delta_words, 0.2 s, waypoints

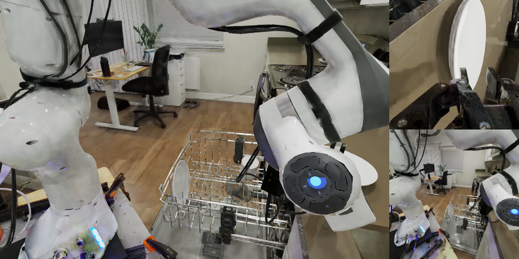R 322 339 425, 55 49 68, 30 -87 38, 26. Camera 422, -1 46 89, 100 1 0

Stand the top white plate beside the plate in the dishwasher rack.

R left 19 down 8 near 8 tipaway 1 cw 1 open 1
